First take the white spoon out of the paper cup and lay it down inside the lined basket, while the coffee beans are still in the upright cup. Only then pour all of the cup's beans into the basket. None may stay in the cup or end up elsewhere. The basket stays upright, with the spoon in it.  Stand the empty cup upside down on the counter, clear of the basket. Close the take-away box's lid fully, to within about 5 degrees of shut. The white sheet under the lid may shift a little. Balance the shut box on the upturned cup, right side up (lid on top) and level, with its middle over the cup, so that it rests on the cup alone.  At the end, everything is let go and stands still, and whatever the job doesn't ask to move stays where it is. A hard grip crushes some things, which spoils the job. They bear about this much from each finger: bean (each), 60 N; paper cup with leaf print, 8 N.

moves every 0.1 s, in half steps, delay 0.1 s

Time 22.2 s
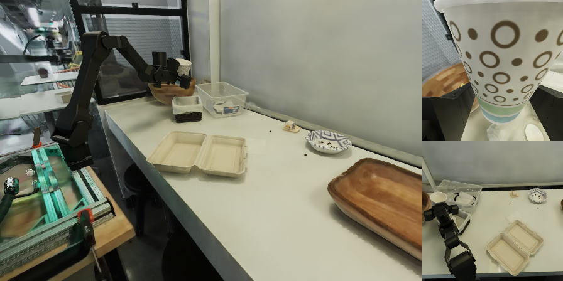C528 R459551527540519590585527456066

hold
R498500501518508540500
R500500500536514583500
R500500500546518604500
R500500500544518605500
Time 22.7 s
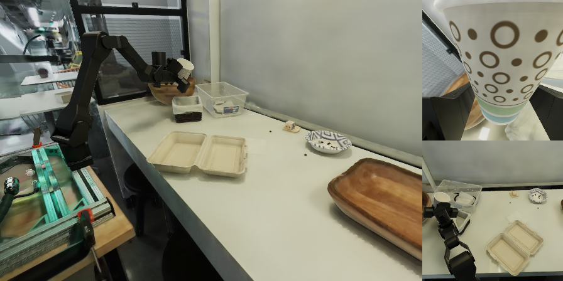C528 R459551527540519590566562457066

R501502497544516603500
R500500500545516601500
R500502500539514590500
R500502500535514581500
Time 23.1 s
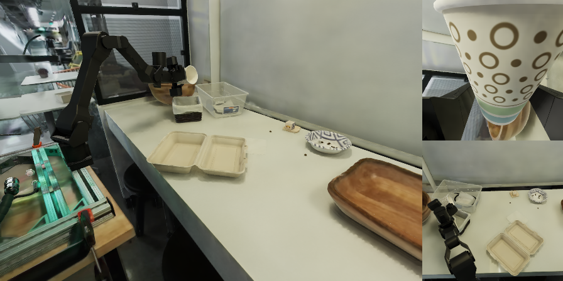C528 R459552527540518590494598483066

R500502500528512568500
R500500500525510561500
R502502499525510559500
R500500500527510558500
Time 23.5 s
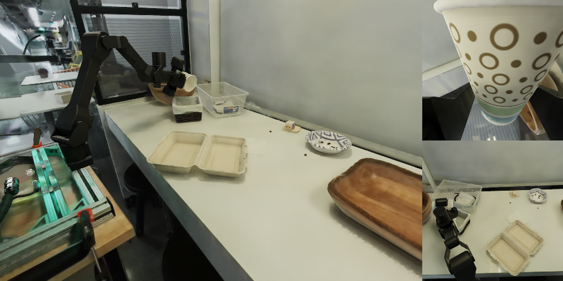C528 R459552527540519590456590501066

R499500498527510560500
R497500499526510563500
R500502500528510568500
R502502499532512573500
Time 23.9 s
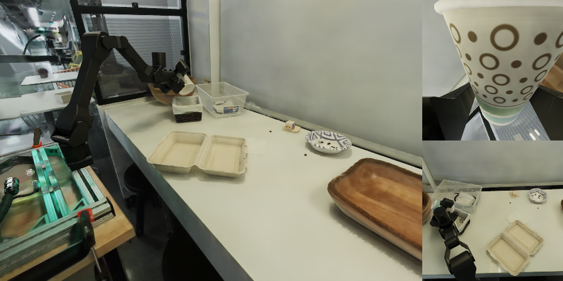C528 R459553527540519590420556524066

R500500500536514583500
R500502500538514588500
R498502501523508553500
R498500501506502517500
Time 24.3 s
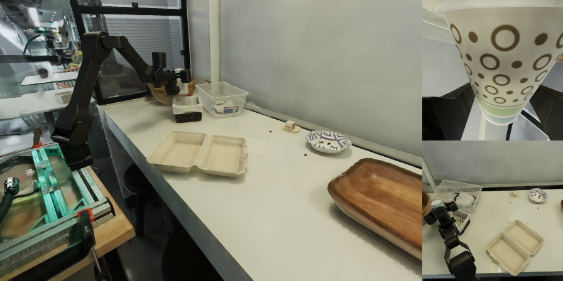C528 R459553527540518590408501540066

hold
hold
hold
R466472485500496500500
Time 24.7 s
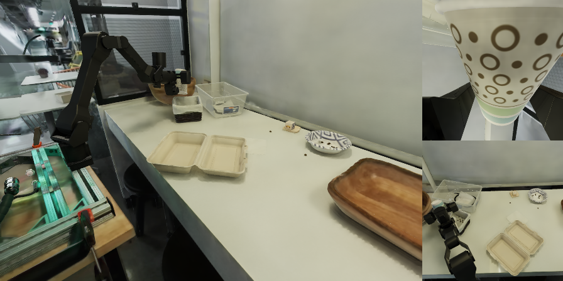C528 R459553527540518590408503540066

R430442469500490500500
R409424464500486500500
R411424463500486500500
R448458477500492500500
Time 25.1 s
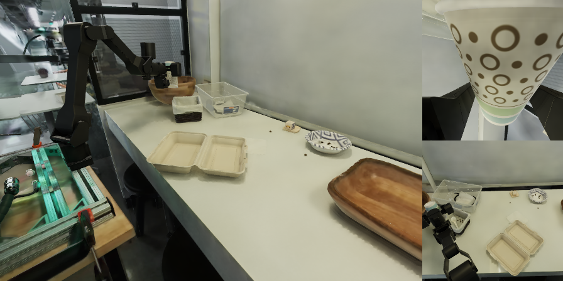C528 R443539521533518593405503532066

R484486491
R502504499
hold
hold
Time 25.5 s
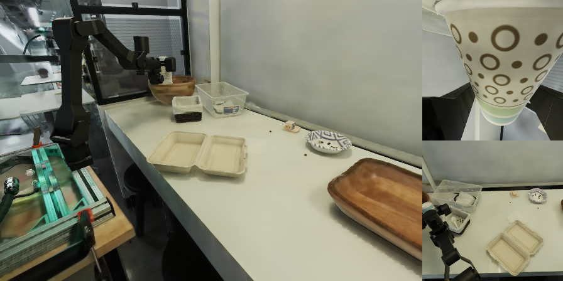C528 R441537520531518593405503531066

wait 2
R496512501
R489536504
R474570506501496502500
R464598501501492502500
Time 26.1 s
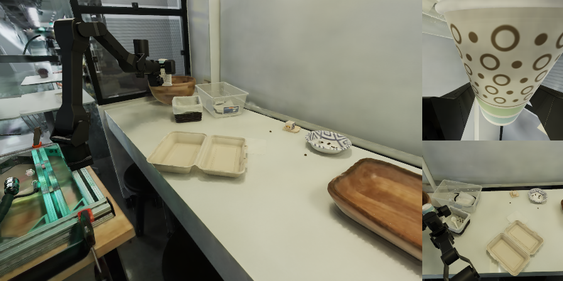C528 R439542521531518593405503531066

R455612494503490501500
R449614485503490501500
R450606474503492501500
R454588468502494499500
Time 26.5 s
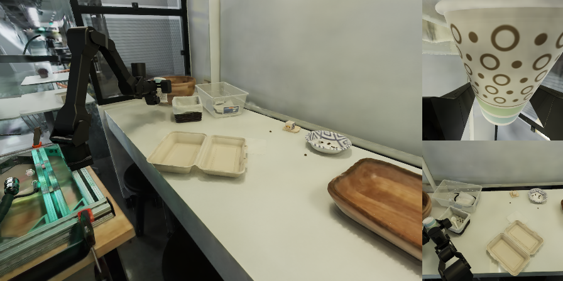C528 R431564519525516595403502525066

R463566469502494499500
R477538479
R491514493
hold
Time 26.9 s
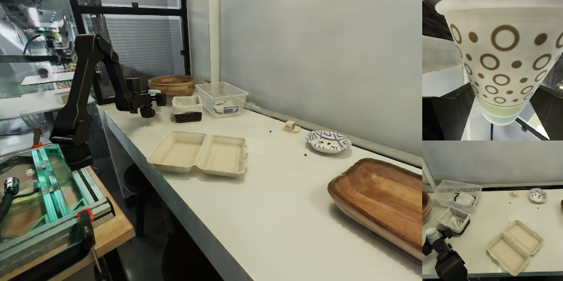C528 R424575514522515596402502522066

hold
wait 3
R500506500
R500514500
R499520496
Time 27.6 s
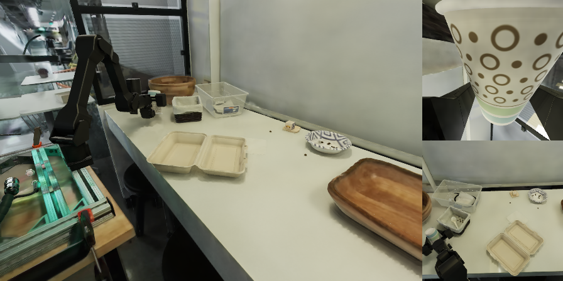C528 R424576514522515596402502522066

R497520493
R498520484
R496514478
R495512476
